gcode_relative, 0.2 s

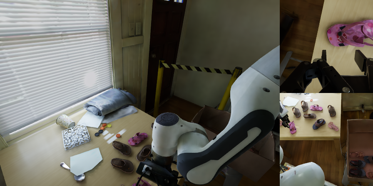R 388 457 125, -5 1 -100, 85 53 -4, 55. Camera 176 702 754, 73 -45 -52, -51 -86 3

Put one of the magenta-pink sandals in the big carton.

G91 G1 X-2.4 Y3.4 Z-0.5 A-0.4 B-0.4 C-0.3 S54.2
